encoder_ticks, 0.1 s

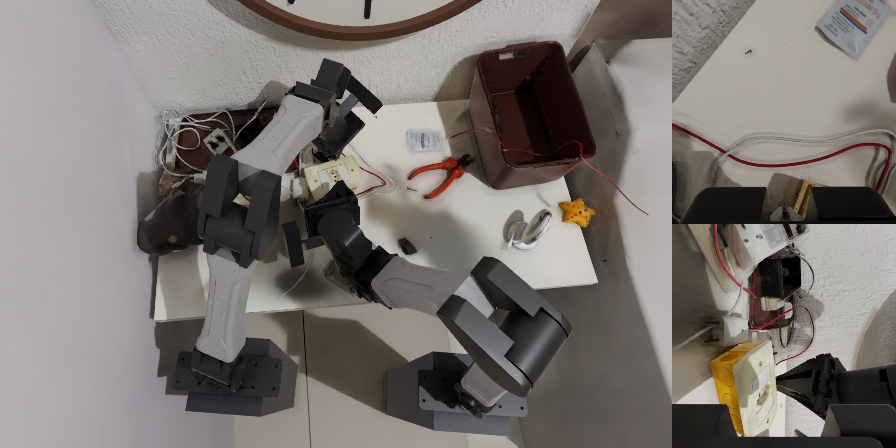R joints 51 101 42 35 25 -75, 359 40 100, 85 38 -37, 37 8 93, 22. L joints -18 129 108 -46 13 25, 466 63 47, 30 -32 -90, -71 -70 1, 4. Camera -25 31 855, 38 2 -93, 7 -100 1
2627,3195,2526,2444,2329,1195,22,1848,3514,3272,1529,2191,2334,4

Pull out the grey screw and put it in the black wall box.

2620,3248,2501,2464,2311,1176,24,1851,3509,3271,1530,2186,2335,0
